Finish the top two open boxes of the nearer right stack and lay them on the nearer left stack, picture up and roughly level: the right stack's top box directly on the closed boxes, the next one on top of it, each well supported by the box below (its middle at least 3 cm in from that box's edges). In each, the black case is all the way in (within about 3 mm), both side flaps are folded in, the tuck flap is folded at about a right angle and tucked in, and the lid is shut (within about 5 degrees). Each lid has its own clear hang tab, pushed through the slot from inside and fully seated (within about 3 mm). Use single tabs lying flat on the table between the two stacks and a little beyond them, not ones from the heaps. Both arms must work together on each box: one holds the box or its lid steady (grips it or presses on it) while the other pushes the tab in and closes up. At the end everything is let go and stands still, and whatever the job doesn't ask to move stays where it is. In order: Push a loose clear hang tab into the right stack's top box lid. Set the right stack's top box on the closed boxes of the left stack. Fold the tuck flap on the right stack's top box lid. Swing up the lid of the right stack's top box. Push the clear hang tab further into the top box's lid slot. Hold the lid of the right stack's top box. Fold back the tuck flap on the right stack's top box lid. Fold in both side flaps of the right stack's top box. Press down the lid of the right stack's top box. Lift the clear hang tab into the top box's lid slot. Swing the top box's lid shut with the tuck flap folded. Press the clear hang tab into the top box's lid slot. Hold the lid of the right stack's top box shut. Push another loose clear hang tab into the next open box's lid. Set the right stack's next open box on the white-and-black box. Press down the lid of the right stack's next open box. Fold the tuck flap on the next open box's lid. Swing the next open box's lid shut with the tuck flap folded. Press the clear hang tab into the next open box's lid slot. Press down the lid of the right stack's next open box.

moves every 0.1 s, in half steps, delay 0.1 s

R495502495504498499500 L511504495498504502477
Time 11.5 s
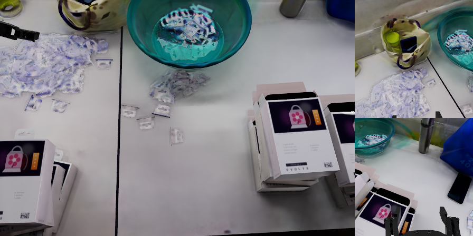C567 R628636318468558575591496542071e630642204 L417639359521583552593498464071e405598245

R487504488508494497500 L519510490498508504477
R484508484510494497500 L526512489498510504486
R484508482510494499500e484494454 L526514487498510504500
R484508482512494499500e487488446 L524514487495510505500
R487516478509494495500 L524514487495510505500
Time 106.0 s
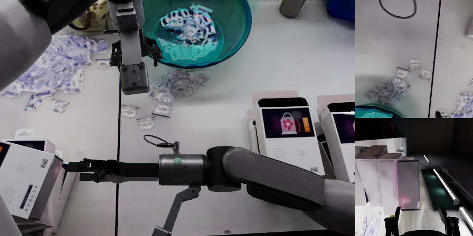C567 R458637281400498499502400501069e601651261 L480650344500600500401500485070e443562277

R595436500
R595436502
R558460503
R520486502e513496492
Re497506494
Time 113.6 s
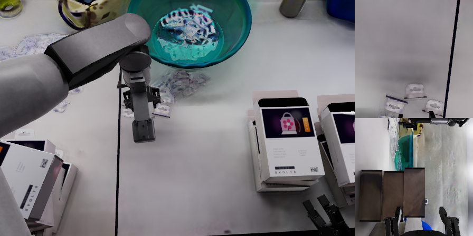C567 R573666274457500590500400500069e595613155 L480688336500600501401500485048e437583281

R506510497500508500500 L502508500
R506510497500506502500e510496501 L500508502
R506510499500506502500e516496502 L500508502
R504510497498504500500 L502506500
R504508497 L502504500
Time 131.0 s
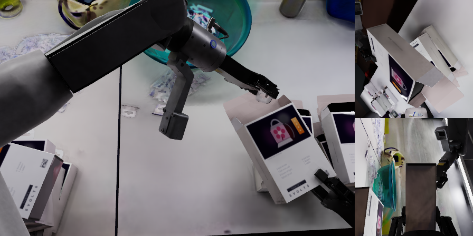C567 R567650284428486568510401491048e622620170 L544635319575565490450566556039e433590279

R496486500504488500490 L479484489507510493500e481486488
R494486499502488500490 L479486487507510493500e480480485
R494484499502488502490 L475488487509510495500
R494486499502488502490 L477486487507510493500
R496486500502488500490 L477486487505510491500
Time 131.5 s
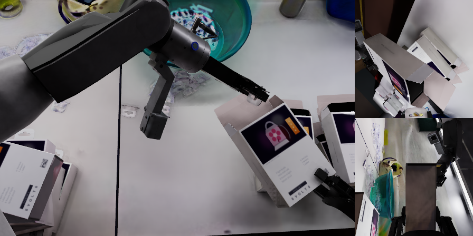C567 R566647283422485561512401491048e626621174 L539632317577562487459564565039e428590276

R496486500504488500490 L478488483507510491500e480478483
R496486498504488500490 L478490481507510493500e480468481
R494488497502488500490 L476492483509510495500
R494488497502488502490 L478492483509510493500
R494486497502488502490 L478490481507510493500
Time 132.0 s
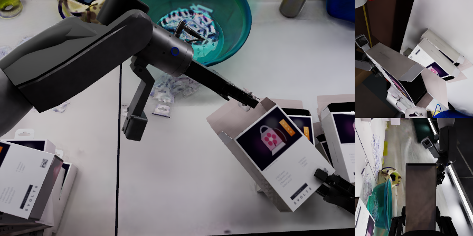C567 R564645282415484551513401491048e631621178 L533628312581557484471562573039e423587271

R496490500502492500490 L487494488505506495500e489484489
R496490500502492500490 L489494489505504495500e490482487
R494488497502490502490 L484494482507508495500
R495488495504488502490 L480492479509508493500
R495488495504488502490 L481492477509508491500
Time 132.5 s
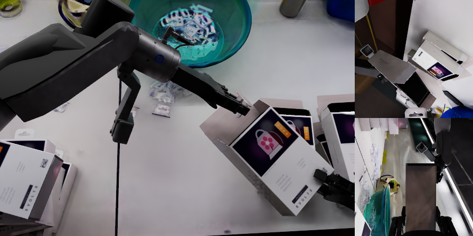C567 R563643281411483543514401491048e634620183 L529626308582553481480558579039e419585267

R495488495502488500490e527486529 L481492477507510491500
R496490498502492500490e523482523 L488496486505506495500
R495494495500492500490 L490498485504504497500
R493494493500490502490 L487496478507508493500
R493490493502488502490 L485492476507508491500
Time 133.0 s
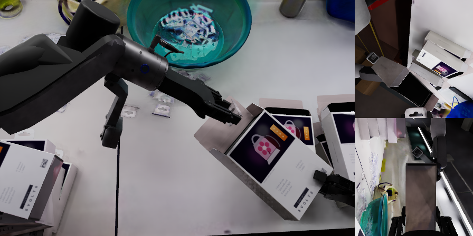C567 R561641280408482535515402491048e639618188 L526624304584550479489554583039e415586263

R493490495502488500490e524484531 L483494476507508493500
R493488495502488500490e526480535 L483494474509508493500
R495494495500492502490 L490496485505506495500
R497494496500492502490 L490496483505506495500
R495490495502490502490 L489496478507506491500
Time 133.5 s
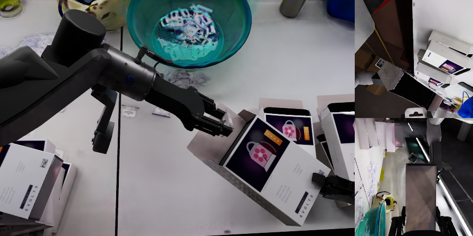C567 R560639279405482526516402491048e643616195 L522623298586546477498549587039e411587258

R493488493502488500490 L485494474509508491500
R493490495502488500490e520480535 L487496474509508491500
R495490495502488500490e522478537 L489494476507506491500
R497494496500492500490 L490498483505504495500
R497494496500494502490 L492498485504504497500
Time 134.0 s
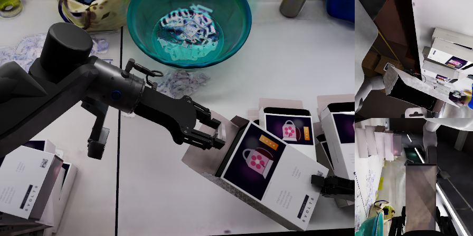C567 R558637278403482517517402491048e647613201 L519621293588541475506542591039e408588253

R497492496502492502490 L494496483505506495500
R496492498502492500490 L494496483505506493500
R496492498502492500490 L494496485505504495500
R496492498500494502490e511486524 L494498485504504497500
R496494498500494502490e509484523 L494496485504504497500
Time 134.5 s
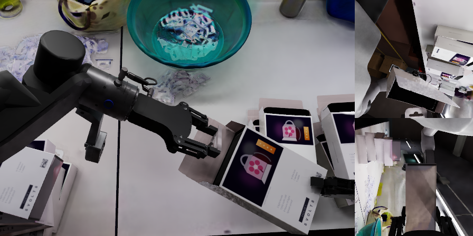C567 R557636277402481511518402491048e648612205 L517621289588539473512537592039e407589250

R497496496500494500490 L496498487504504497500
R498496498 L495498489502502496500
R498494500502496502490 L495498489502502496500
R498494498502494502490 L495498491502502496500
R498494498 L497498492502504496500
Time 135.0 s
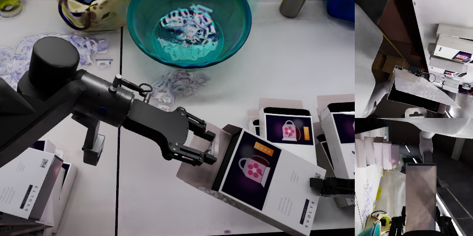C567 R556635276402480507519402492048e649610209 L516620286589537473515533593039e405589247

R500496500 L501502494509508489500
L502506496516512482500
L500508498514510486500
R500496500 L502510498514510486500
L502508498518512482500
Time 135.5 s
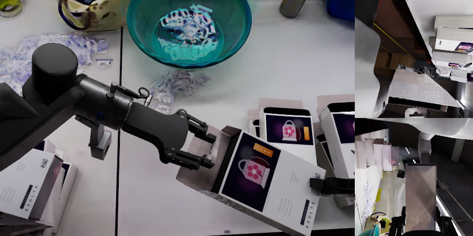C567 R556635276402481506519402492048e650610210 L516620285590530469525520595039e405591248

L502508498512510485500e506500513
L502508500512510485500e506500515
L502510500518514484500
L502510500514510488500
L502506498505504495500
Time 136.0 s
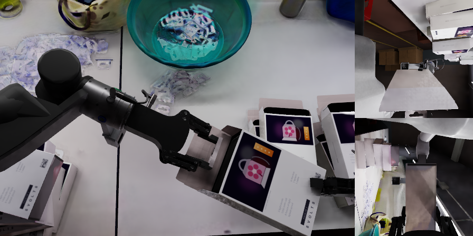C567 R556635276402480506519402492048e650610210 L517622285591522464537502593039e407592250

hold
hold
hold
L500510502
L498518504
L498520504
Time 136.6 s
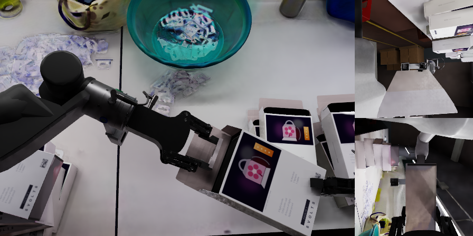C567 R556635276402480506519402492048e650610210 L517623285591521463538500593039e407593251

L496520501
L496520501
L496520501
L498516502
L498510500
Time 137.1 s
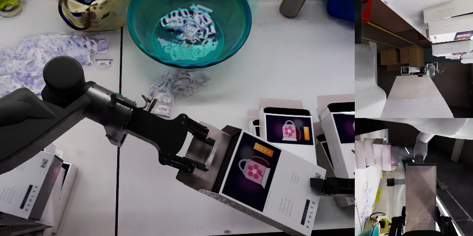C567 R556635276402480506519402492048e650610210 L516628286591521463538500593039e407594252

L498510500
L498514500
L498516502e503492506
L498512502e503490506
L500506502
